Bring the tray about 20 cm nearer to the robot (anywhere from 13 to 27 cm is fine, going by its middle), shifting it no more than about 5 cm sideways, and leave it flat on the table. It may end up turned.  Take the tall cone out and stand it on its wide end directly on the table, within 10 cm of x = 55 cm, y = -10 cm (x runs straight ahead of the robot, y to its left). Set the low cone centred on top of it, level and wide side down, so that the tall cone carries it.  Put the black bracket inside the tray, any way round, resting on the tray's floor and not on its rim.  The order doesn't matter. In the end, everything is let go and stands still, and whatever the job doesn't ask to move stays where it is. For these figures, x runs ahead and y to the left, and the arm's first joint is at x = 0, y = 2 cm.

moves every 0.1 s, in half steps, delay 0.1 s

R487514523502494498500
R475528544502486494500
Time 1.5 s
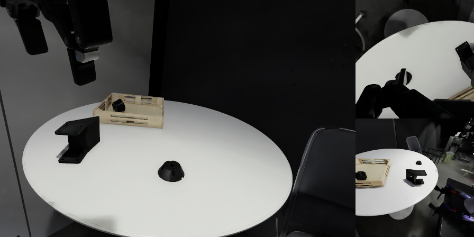C520 R467512306496595530416480550088e371456217

R464542564503480492500
R457548575505476490500
R455548577507474489500
R455548577507474489500
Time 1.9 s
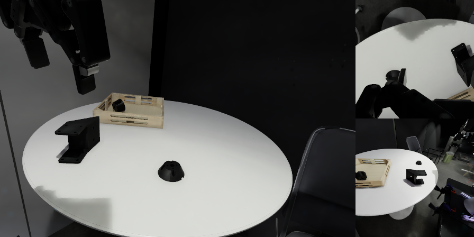C520 R462518315496595530411483542088e373455216

R457546575507474489500
R457546575507474489500
R457546575507474491500
R459546577507474491500
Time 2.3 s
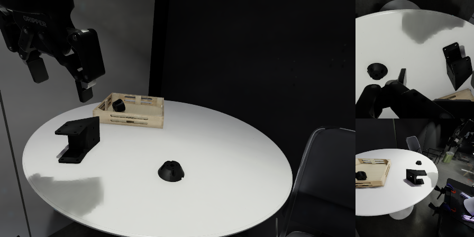C520 R455525326497595532406487531088e377455216

R459548577507474491500
R459548577507474489500
R459548577507474489500
R459548575505474490500
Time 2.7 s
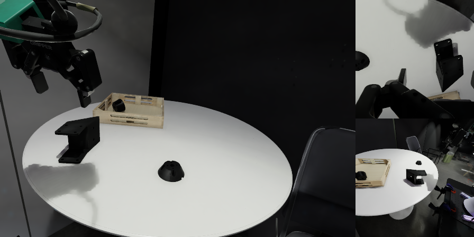C520 R449532338497594534402490519088e382452218

R461548575505474492500
R461548577505474492500
R476534556506482494500
R477532550504482494500
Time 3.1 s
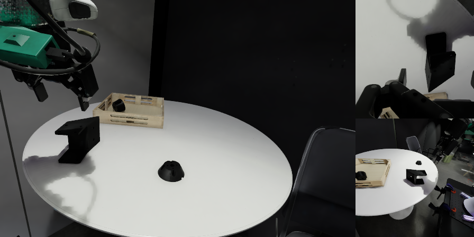C520 R443539348497593536400494508088e387449223

R479528545504484494500
R477528546506484494500
R482520535504488496500
R486518531504488496500
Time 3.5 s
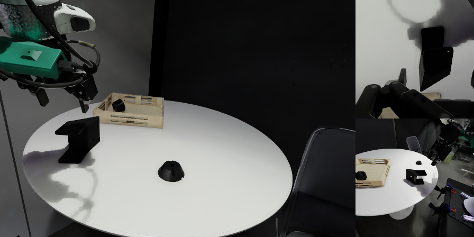C520 R439543354497593537400496501088e391446228

R488516527504488496500
R490512527504490496500
R490512525504490496500
R491510523504492498500
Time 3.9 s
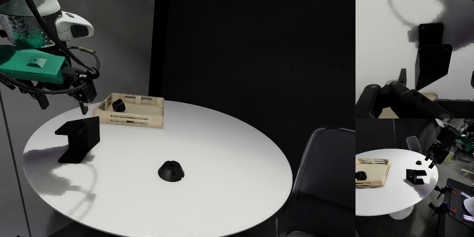C520 R438546357497593537400498498088e393445232

R491510523504492498500
R491508523504492498500
R491508523504492498500
R495504516502492498500
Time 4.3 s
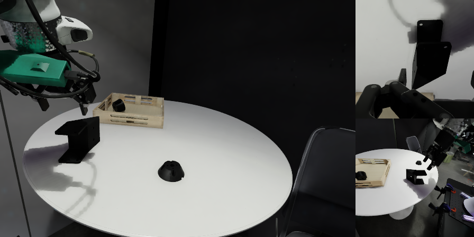C520 R436547359497593538400499495088e394444234

R499502512502494498500
R501498510
R503496510
R503494510
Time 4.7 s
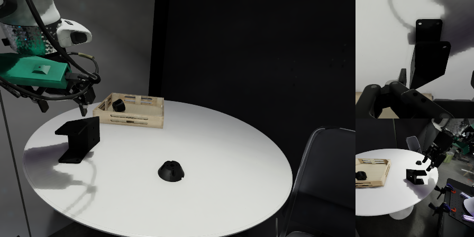C520 R436548360497593537400499494088e395444235

R503494510
R501496508
R500498506
hold
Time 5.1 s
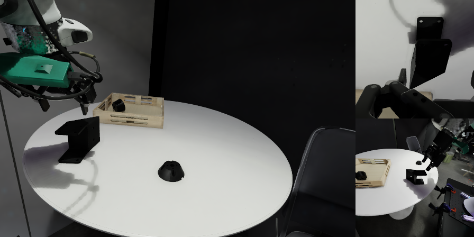C520 R436548360497592538400500493088e395444235

hold
hold
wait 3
R499518514
R500534530
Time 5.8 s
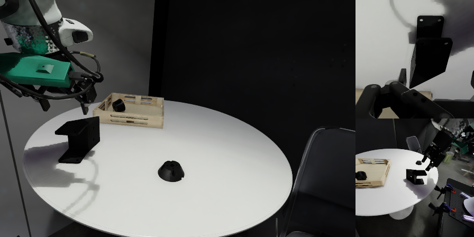C520 R436548361497592539400500493088e395443237

R500534528
R502546526
R505546522
R507544520
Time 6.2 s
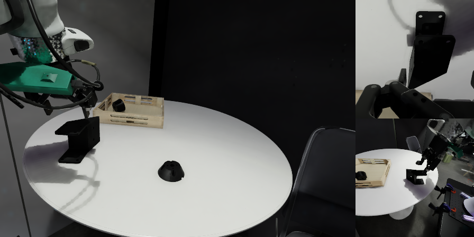C520 R435553365497592539400500493088e397442243

R507532514
R507528508
R506524504
R506522502
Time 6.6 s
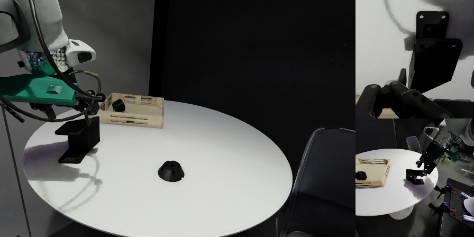C520 R435558367497592538400500493088e399441249

R506522500
R504522498
R504522498
R502522496
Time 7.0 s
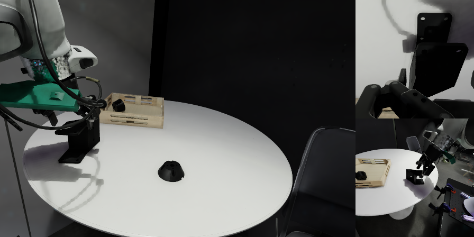C520 R436561367497592538400500493088e400441252

R502516496
R502512494
R502506494
R502504494
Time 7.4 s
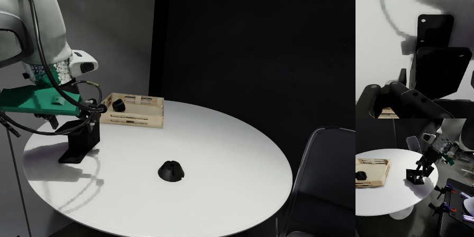C520 R436563368497593538400500493088e400441254

R502502494
R502502494502500502460
R500502494502500502460
R500502494500500500460
